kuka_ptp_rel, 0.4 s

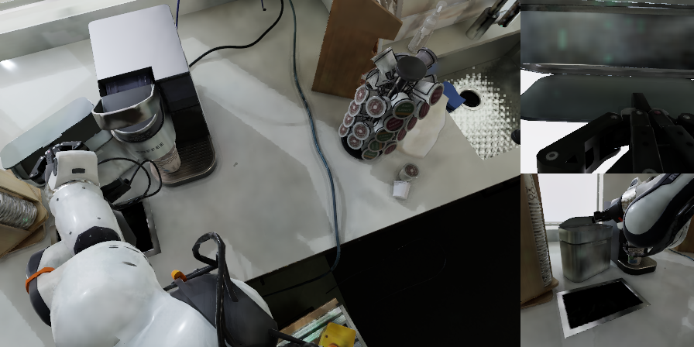R joints 13 21 11 -123 17 217 -16, 721 232 251, 91 22 -34, -24 97 -1, 0. Camera 226 -51 860, 32 -17 -93, -47 -88 0

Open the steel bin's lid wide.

PTP_REL {A1 -1.85, A2 -1.09, A3 0.18, A4 9.49, A5 -2.41, A6 -18.40, A7 -0.70}
